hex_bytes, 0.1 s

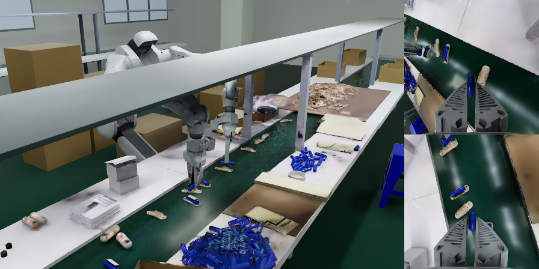R -33 754 1456, -4 98 19, 65 17 -74, 24. L 124 764 1718, -6 90 -43, 9 43 90, 21. Camera 828, 0 34 94, 100 0 0

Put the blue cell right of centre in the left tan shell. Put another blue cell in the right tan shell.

8147B281B84E7DD9E5EA18238417FF77C8388CFEDC
